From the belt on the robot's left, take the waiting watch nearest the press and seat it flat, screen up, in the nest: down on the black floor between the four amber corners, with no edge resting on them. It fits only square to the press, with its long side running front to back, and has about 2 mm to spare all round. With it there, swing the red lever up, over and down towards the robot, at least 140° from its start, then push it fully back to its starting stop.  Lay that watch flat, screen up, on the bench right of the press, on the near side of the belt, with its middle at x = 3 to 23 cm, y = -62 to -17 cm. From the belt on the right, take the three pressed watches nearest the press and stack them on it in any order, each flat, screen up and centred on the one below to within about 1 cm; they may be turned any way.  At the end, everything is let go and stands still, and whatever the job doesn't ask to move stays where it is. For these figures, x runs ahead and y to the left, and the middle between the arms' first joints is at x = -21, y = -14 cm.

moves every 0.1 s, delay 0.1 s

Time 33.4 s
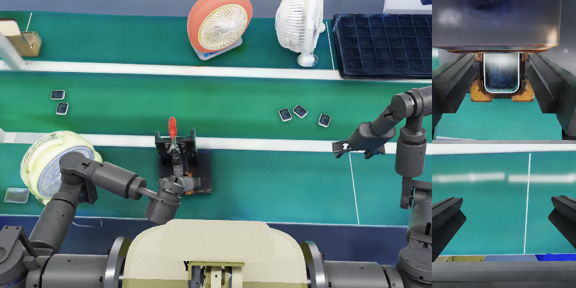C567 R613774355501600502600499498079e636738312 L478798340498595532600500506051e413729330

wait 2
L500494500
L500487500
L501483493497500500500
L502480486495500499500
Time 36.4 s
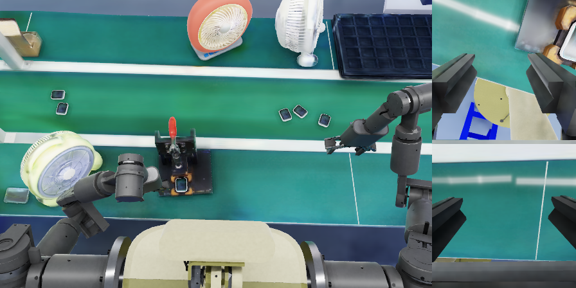C567 R597774362488599505599512500079e628738315 L455790327499600503595500531051e407751313

R370482530503495529500e445500516
R354468522501495531500e438496514
R348455511499495531500e435490512
R353445498497496531500e436487507
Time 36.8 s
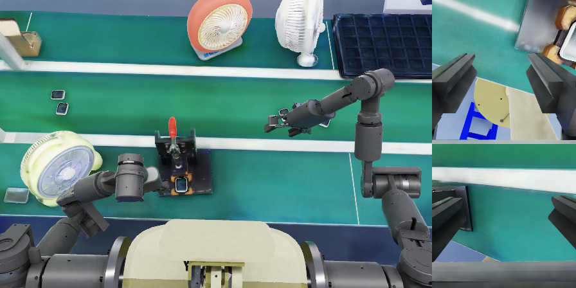C567 R545764373450587506587549506079e608738321 L455790327499600503595500531051e407751313

R368441487495496528500e441485502
R391443481493496522500e449483500
R420454481494497516500e462485499
R453472487497498509500e478492498
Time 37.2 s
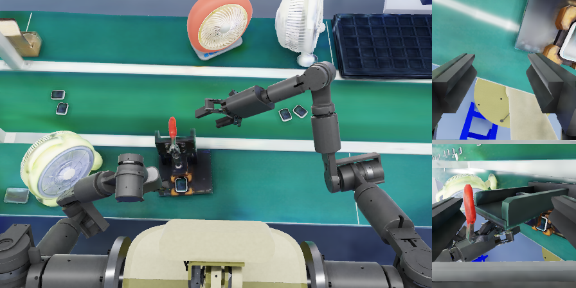C567 R488738368420559497559580505079e584732323 L455790327499600503595500531051e407751313

R484490495499499503500e492497499
R498498499
hold
hold
